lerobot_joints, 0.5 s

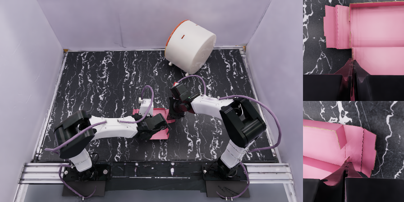R joints 35 98 52 -16 -7 38, 273 -68 26, 32 36 -88, 4 -93 -37, 0. L joints -65 96 54 -30 -44 -55, 220 63 54, 73 10 -68, 2 -99 -11, 2. Camera -194 11 966, 51 1 -86, 0 -100 -1
{"right_j1.pos": 34.7, "right_j2.pos": 97.9, "right_j3.pos": 51.8, "right_j4.pos": -16.3, "right_j5.pos": -7.3, "right_j6.pos": 38.4, "right_grip.pos": 0, "left_j1.pos": -64.6, "left_j2.pos": 96.1, "left_j3.pos": 53.7, "left_j4.pos": -30.4, "left_j5.pos": -43.8, "left_j6.pos": -55.3, "left_grip.pos": 2}

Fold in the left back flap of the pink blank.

{"right_j1.pos": 33.8, "right_j2.pos": 98.8, "right_j3.pos": 50.3, "right_j4.pos": -14.1, "right_j5.pos": -7.7, "right_j6.pos": 38.0, "right_grip.pos": 0, "left_j1.pos": -64.6, "left_j2.pos": 96.1, "left_j3.pos": 53.7, "left_j4.pos": -30.4, "left_j5.pos": -43.8, "left_j6.pos": -55.3, "left_grip.pos": 0}
